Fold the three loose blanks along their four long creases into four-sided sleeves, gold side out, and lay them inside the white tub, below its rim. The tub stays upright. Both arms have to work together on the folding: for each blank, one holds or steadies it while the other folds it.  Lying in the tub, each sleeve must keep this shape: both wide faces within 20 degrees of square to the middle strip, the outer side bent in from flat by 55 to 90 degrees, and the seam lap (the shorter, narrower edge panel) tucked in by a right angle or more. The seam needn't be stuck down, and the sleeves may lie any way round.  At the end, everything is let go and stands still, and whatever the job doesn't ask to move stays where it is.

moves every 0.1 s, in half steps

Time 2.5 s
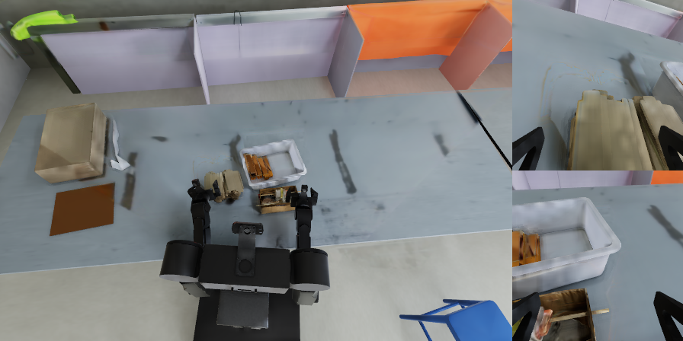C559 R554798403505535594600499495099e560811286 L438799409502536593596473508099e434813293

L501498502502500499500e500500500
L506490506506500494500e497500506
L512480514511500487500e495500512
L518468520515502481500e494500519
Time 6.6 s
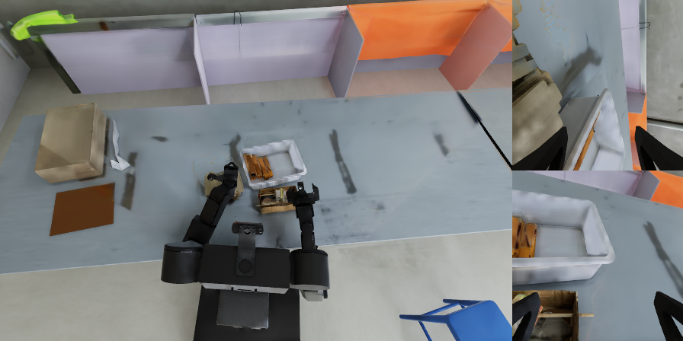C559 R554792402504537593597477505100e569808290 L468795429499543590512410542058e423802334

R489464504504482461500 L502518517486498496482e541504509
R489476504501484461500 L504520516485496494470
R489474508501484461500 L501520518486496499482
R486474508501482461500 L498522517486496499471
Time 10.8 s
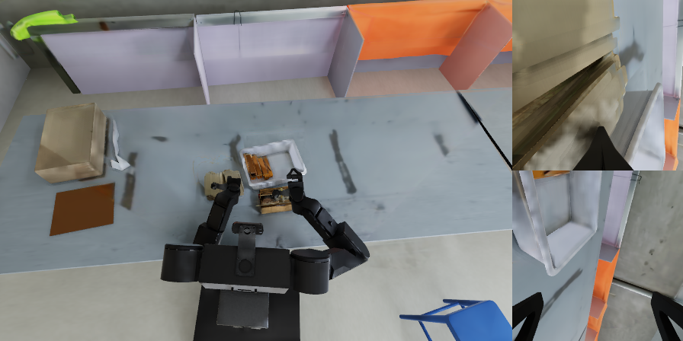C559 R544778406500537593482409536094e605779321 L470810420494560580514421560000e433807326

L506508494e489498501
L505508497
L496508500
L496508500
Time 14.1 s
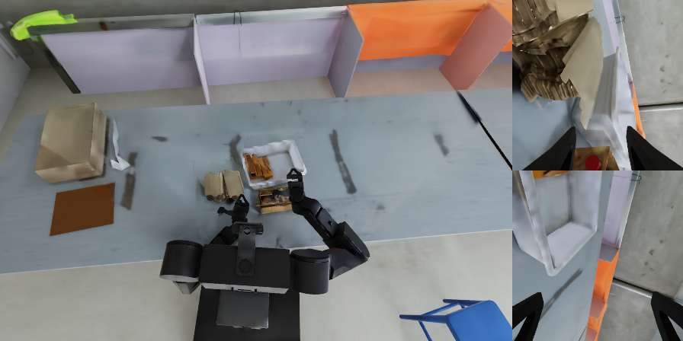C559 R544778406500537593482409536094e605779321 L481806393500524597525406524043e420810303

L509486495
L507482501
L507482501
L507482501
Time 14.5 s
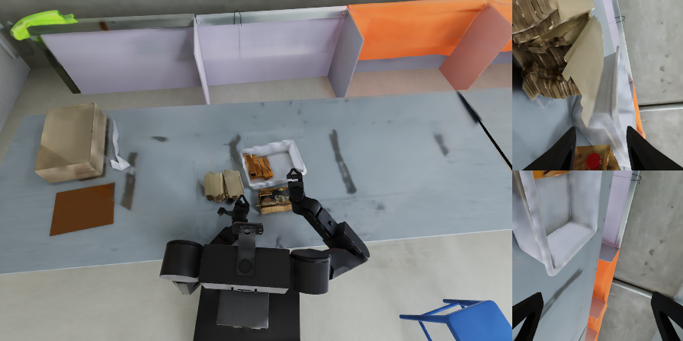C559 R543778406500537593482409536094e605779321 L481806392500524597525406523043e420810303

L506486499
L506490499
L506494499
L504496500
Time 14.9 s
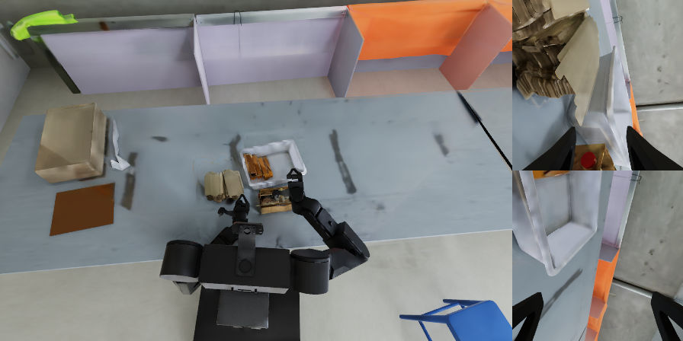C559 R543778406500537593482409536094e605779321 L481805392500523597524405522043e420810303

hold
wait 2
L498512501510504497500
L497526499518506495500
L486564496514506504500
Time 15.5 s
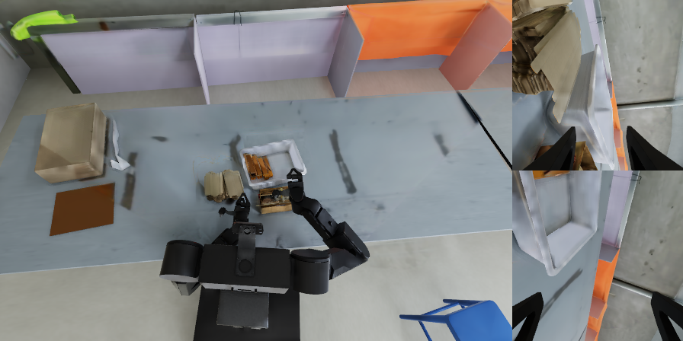C559 R543778406500537593482409536094e605779321 L483801393503511599517402511043e419810302

L479580495511506508500
L487558509505504509500
L488540520498500508500
L493516529
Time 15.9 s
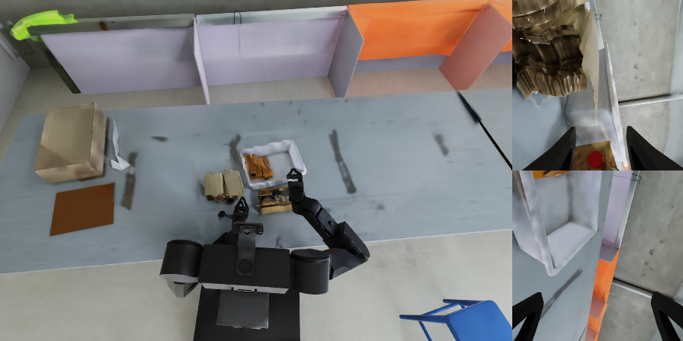C559 R543778406500537593482409536094e605779321 L482811393506507600520402506043e415809301

L493506538
L494500540501500502487
L494500535501498502487
L493502524499498503473
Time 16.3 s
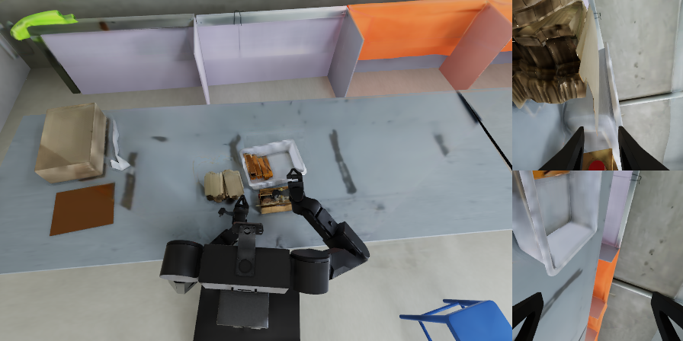C559 R543778406500537593482409536094e605779321 L482811396506506600521402505025e415809304

L493502517498498501481
L492500515500498500490
L494498515
L494500515
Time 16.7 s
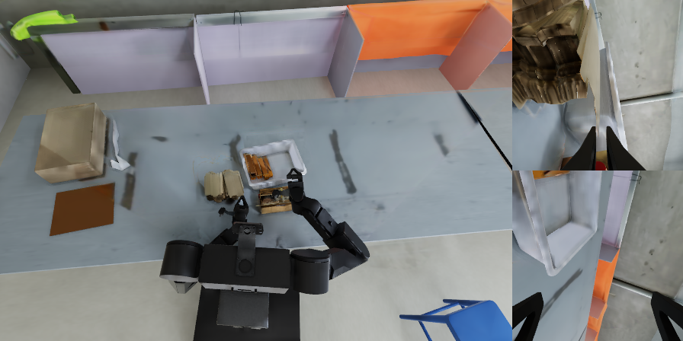C559 R543778406500537593482409536094e605779321 L482811397506507600521402505009e415809304

L494500515
L495500512500498500491
L497500506500500500491
hold
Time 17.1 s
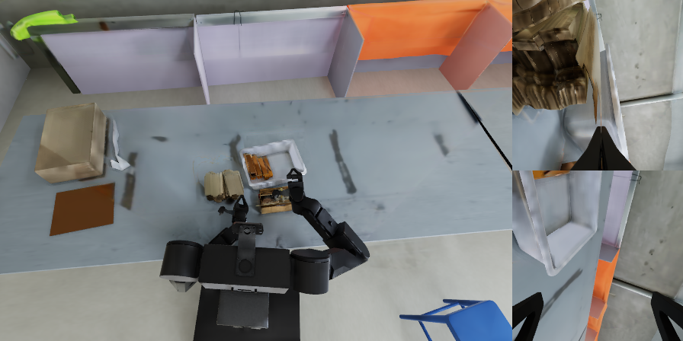C559 R543778406500537593482409536094e605779321 L482811398506507600521402505000e415808305

hold
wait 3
L500480500503506505500
L500462500507514510500
L498442501514520513500
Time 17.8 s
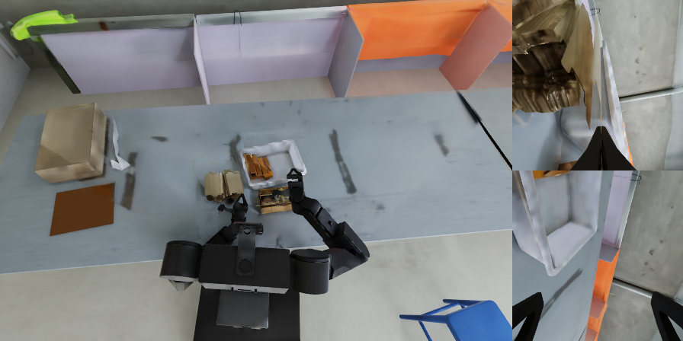C559 R543778406500537593482409536094e605778321 L482809399511506599524403503000e413807307

L496438500516522516500
R492498502504486500500 L500440500517526518500
R482498505511470499500 L500440500518530520500
R491502505513468495500 L496444502520532523500
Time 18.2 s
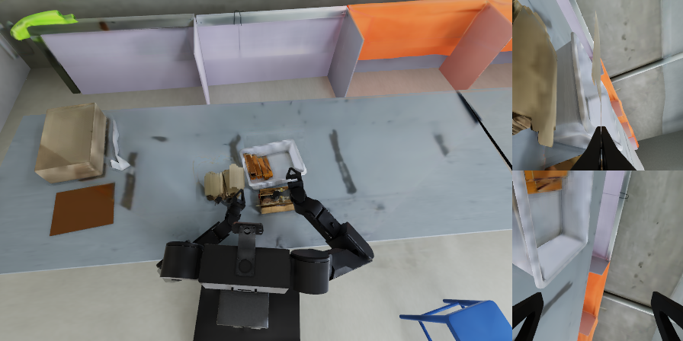C559 R540776407486531594478406527094e609775320 L482799401529500596536407489000e402802314

R489508504511468496500 L496446502520532523500
R488510507511468496500 L499448503519532522500
R491518509509468495500 L500448500519530522500
R496520509509470495500 L498450501518530524500
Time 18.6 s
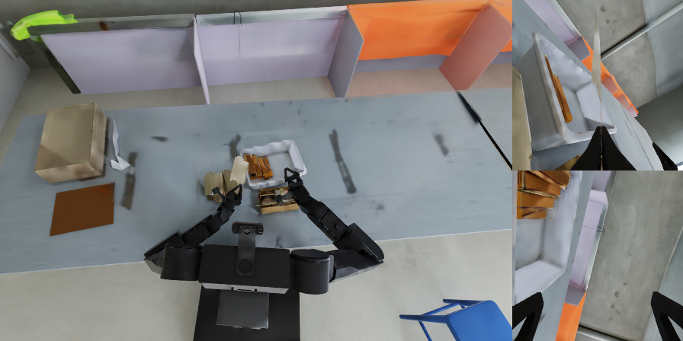C559 R535774407461520590473404510094e614769317 L482790403549496587545416470000e391792323

R495518512509470495500 L500452500517530523500
R493516513509470495500 L496458502519530522500
R497516515511472496500 L496468502519530522500
R497510520511472496500 L493488504516530525500
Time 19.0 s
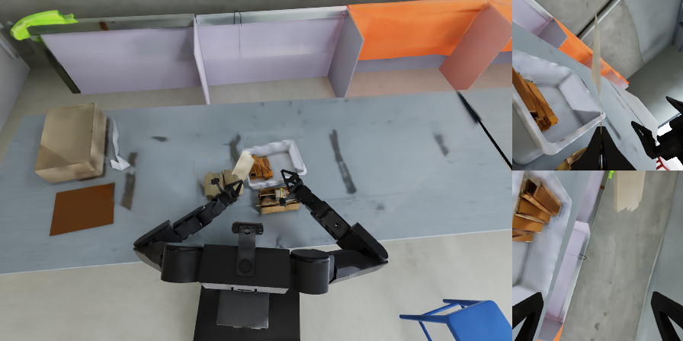C559 R531775407439513578472404494094e616766317 L483781403569493572546427449000e383782330

R498512522511470496500 L491502509514528526500
R498508522513470495500 L487508514514526526500
R499510523511472496500 L488508516514526526500
R494508522512470498500 L486508517514526526500
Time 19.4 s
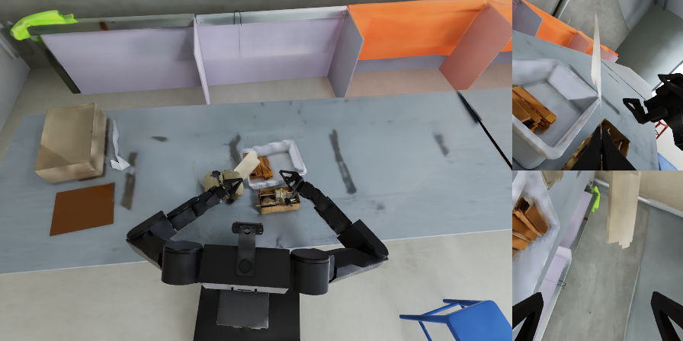C559 R529774408421507561474406477094e616765319 L483780404583498555543441432000e378773336

R487508523512470498500 L486508517514526526500
R483510523512470498500 L486510517514526526500
R483508523513470500500 L486510517516526525500
R486508524512470500500 L485510518516524525500
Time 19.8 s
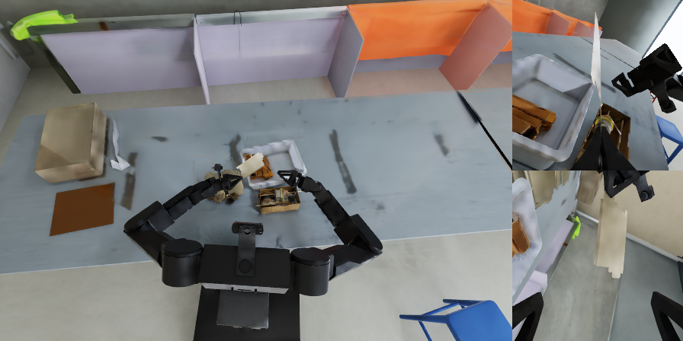C559 R526774408409502542481409463094e613766325 L483779406592504538536454419000e377767342

R486510524511470499500 L483510519513524525500
R483508523511470499500 L483510519513526525500
R480506522512470500500 L485510522514524526500
R477502520510472501500 L488510520513522525500
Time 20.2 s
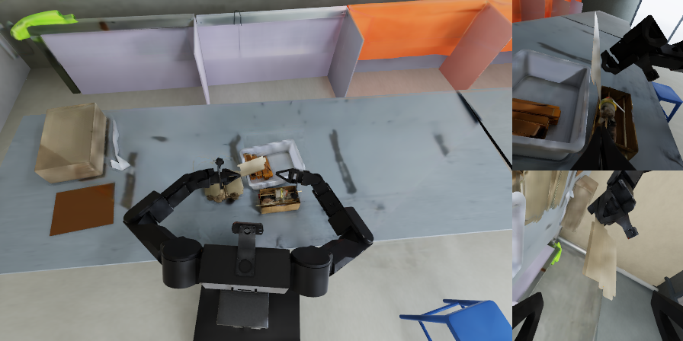C559 R522774409401501515491414449094e606768334 L480778408597518519524470408000e378759349

R477506520507476501500 L496508514511520519500
R479504516507482501500 L503508510509518516500
R481502515505486502500 L504510507507516512500
R480502509504484500500 L501510506507514512500
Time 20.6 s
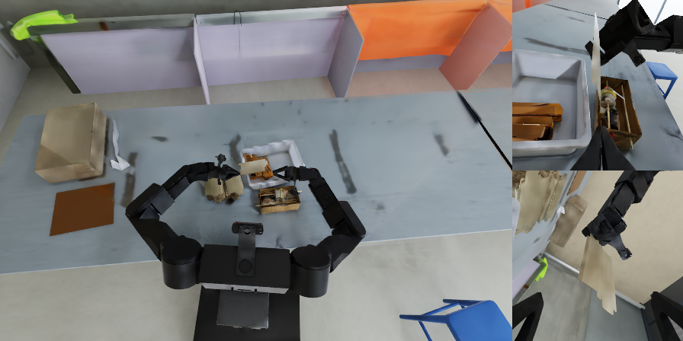C559 R519775409400501501499417444094e600768341 L480778410596526508514478403000e380754355

R480500509504484500500 L501512506505512513500
R478498510505486502500 L500508504507514512500
R482500510504490503500 L502506504505510509500
R487502509 L502508504501504506500
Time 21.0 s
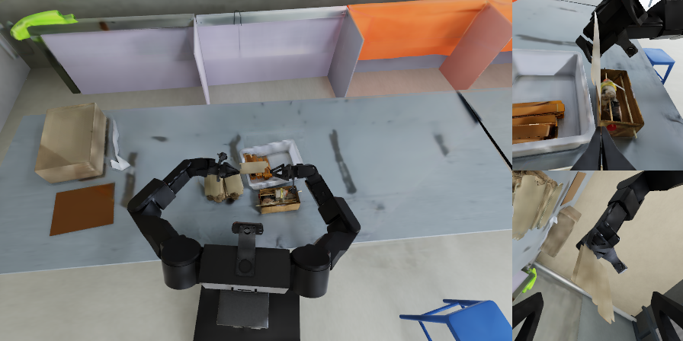C559 R516775409400501491504419441094e596768345 L479777411595532502508483402000e382752358

R493500508 L503512496
R495498507 L504512495
R494498506 L506508494
R494498506 L506508494
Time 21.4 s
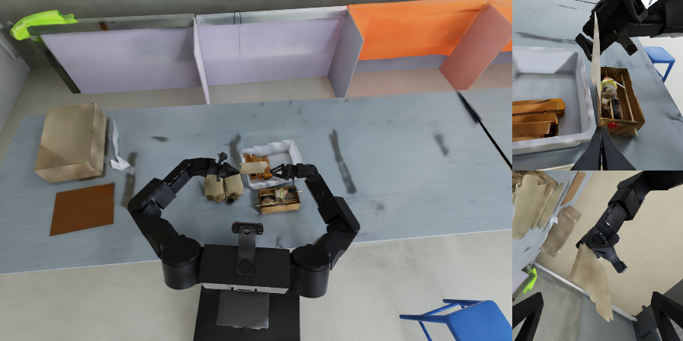C559 R516775410400501492504419441094e596768346 L479778411595533502508483402000e382752358

R493498504 L504506495
R495498503 L503504496
hold
hold
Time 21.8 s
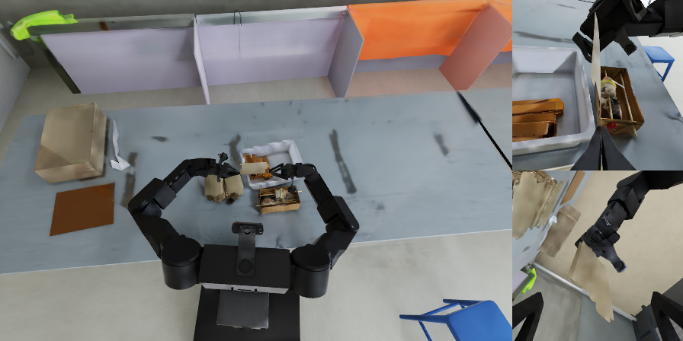C559 R515775410400500491505419441094e595768347 L480779411594533502508482402000e383752358

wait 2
R483496498
R466492496498502501500
R452490492
R447488483
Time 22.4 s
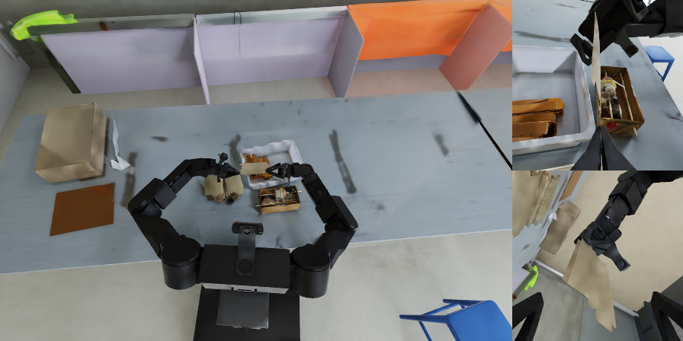C559 R510774411400499494504418443094e594769347 L480779411594533502508483402000e383752358

R465486482
R485482481
R498482488489500497500
R503486489475500496500
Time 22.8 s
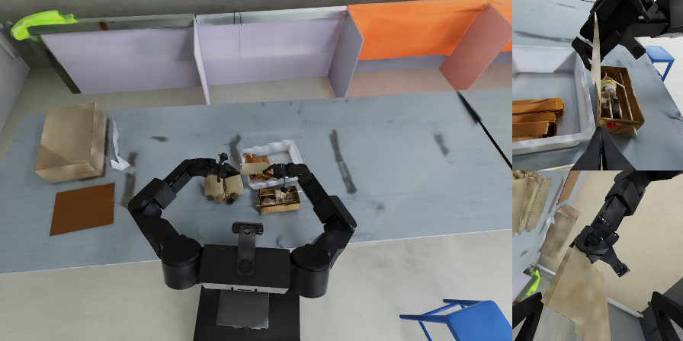C559 R506772410400499493504416446094e593769348 L480779411594533502508483402000e383752358

R510482493469500497500
R508484493468498495500
R503484496468498495500
R502484499469498497500
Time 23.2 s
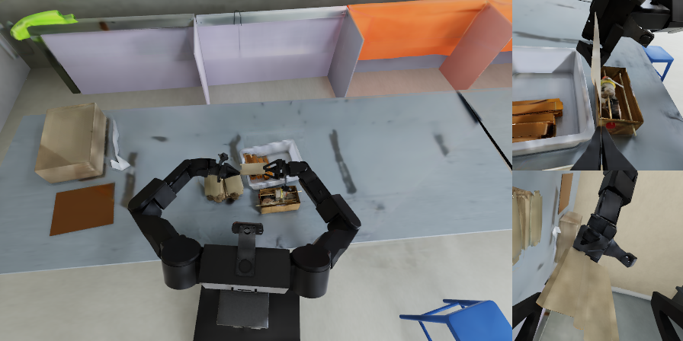C559 R507770410400499494502403474094e596766348 L480779411595533501507483402000e383752358

R502484504467498498500
R503486505464498497500
R502486508466498496500
R503486510466498496500
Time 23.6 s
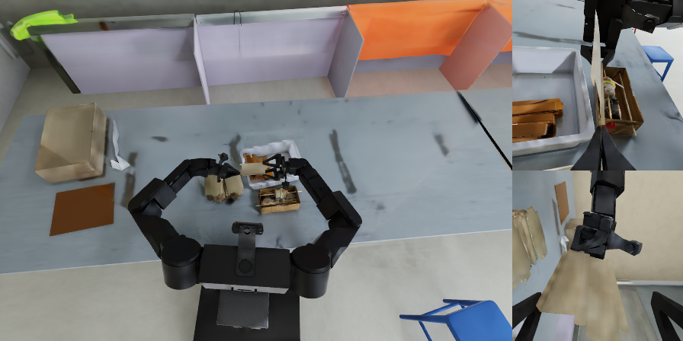C559 R506769412400500493500400503094e597762350 L480779411595533501507483402000e383752358

R503490514464498497500
R505494518464500497500
R505500522464502497500
R500500521464500497500
